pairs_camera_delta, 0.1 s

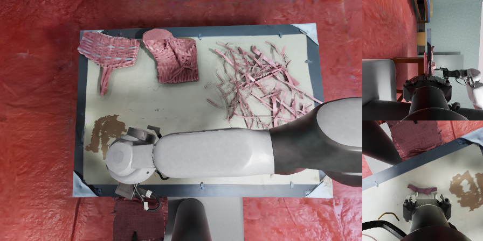R -86 117 681, 3 14 99, -93 -35 8, 51. L -157 385 689, 0 -97 24, -4 -24 -97, 4. Camera 698, -5 -12 -99

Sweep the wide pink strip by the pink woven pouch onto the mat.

R: position x=-11 y=+34 z=-3 rotation rx=-0.3 ry=+0.0 rz=-0.4 grip=+1 | L: position x=+0 y=+0 z=+0 rotation rx=+0.1 ry=+0.0 rz=+0.0 grip=-4
